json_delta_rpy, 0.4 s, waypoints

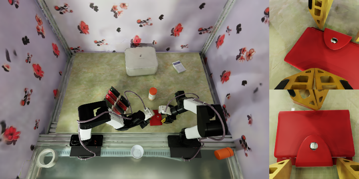R 161 -181 22, -6 63 -77, 100 8 -1, 55. L 156 -93 25, 43 -70 -58, -86 -51 -2, 0. Camera -182 1 977, 50 1 -87, 1 -100 0

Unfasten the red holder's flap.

{"right": {"position": {"x": -0.6, "y": 5.2, "z": 3.5}, "rotation": {"roll": -0.1, "pitch": 0.4, "yaw": 0.0}}, "left": {"position": {"x": -2.4, "y": -11.5, "z": -2.5}, "rotation": {"roll": -1.3, "pitch": -0.7, "yaw": 0.0}}}
